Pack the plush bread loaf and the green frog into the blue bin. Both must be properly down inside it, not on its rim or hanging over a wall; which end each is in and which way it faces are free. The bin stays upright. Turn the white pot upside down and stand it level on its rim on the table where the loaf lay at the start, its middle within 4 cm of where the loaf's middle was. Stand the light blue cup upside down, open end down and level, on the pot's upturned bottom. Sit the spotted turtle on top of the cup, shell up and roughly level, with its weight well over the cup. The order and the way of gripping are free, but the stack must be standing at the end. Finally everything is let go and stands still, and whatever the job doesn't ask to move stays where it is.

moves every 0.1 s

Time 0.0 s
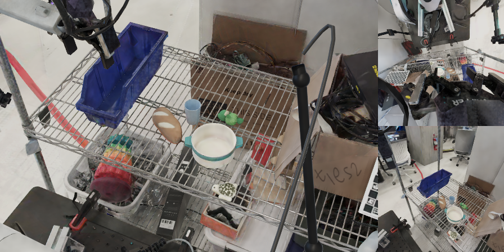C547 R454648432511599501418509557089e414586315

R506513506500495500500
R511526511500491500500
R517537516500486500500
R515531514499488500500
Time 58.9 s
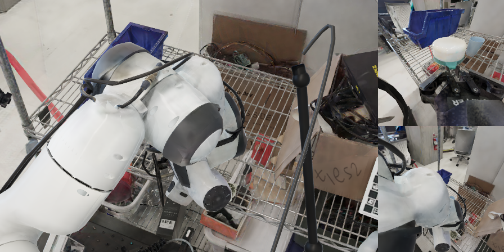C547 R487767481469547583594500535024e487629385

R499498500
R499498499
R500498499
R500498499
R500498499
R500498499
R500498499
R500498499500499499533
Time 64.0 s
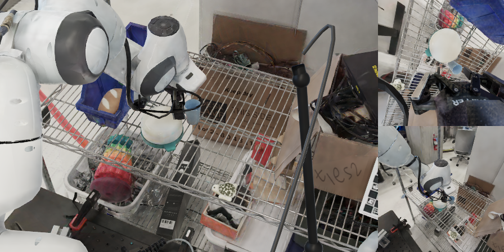C547 R494744498509596525497475597075e442614400

R511517520490483481500
R510517518490484482500
R510517516490486484500
R509517513490488486500
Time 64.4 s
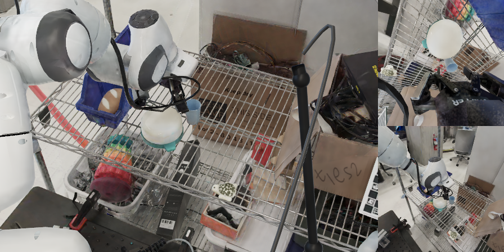C547 R496744504525595521477485596075e434619405

R509517508492491490500
R508516506492492491500
R509515506491492491500
R509514507491491490500
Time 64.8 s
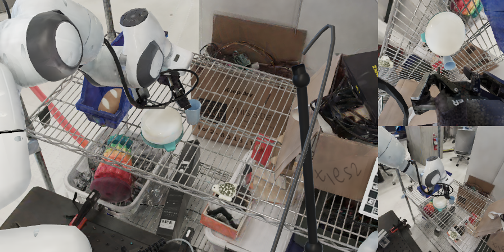C547 R497744507532593520468491594075e430622407

R507515506491491491500
R506516504492494493500
R505517500493496496500
R506517499494498498500
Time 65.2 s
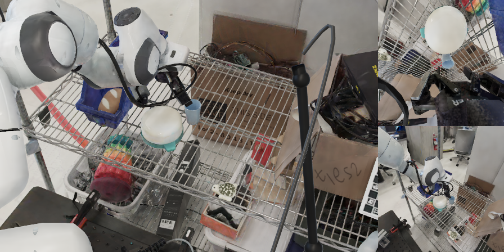C547 R497744509537591519463495593075e428625408

R506516497494498498500
R506516497494498499500
R505516497495499499500
R503514499496499499500
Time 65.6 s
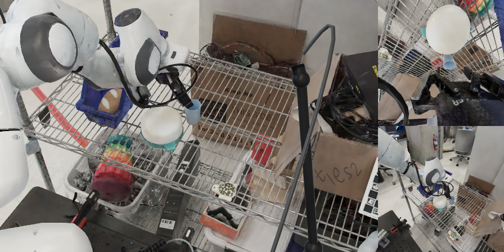C547 R498746508537591517463498593075e428626409

R503510500497498499500
R502505501
hold
R501498500
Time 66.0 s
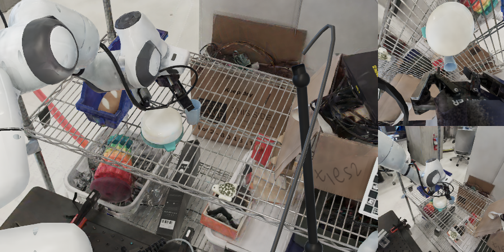C547 R499748509538591515462500593075e427629410

R500497499
R500498498
R499499498
R498499498
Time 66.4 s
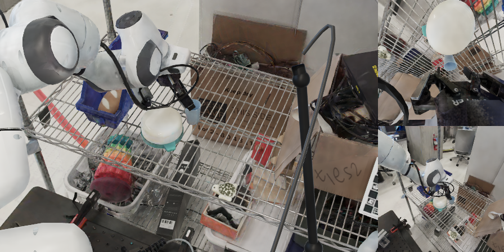C547 R499748509539591515461501592075e428629410

R498499498
R497499498
R497499498
R497499498
R501510500
R504520502
R507527503
R508524504
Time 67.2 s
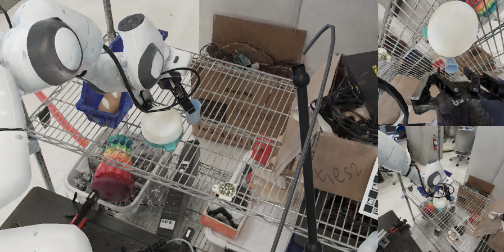C547 R499751507537592514462501592075e429630410

R509524508
R508522511
R508521513
R508520513503500499500
